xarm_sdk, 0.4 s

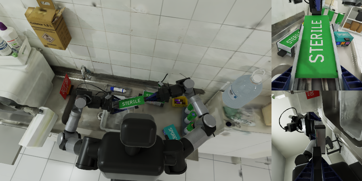R 359 -82 232, -20 96 -21, -17 -24 -95, 16. L 325 90 183, 8 -95 -30, -96 -15 22, 80. Camera -109 -14 1239, 47 1 -88, 5 -100 1
right.set_servo_cartesian([359.1, -82.4, 231.7, -102.2, 12.4, 9.1])
right.set_gripper_position(130)
left.set_servo_cartesian([324.8, 89.7, 183.3, 143.4, -68.4, -46.3])
left.set_gripper_position(659)

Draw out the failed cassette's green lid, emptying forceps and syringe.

right.set_servo_cartesian([352.3, -97.7, 237.8, -102.1, 12.1, 8.5])
right.set_gripper_position(4)
left.set_servo_cartesian([323.8, 88.9, 183.7, 143.0, -68.6, -46.2])
left.set_gripper_position(494)
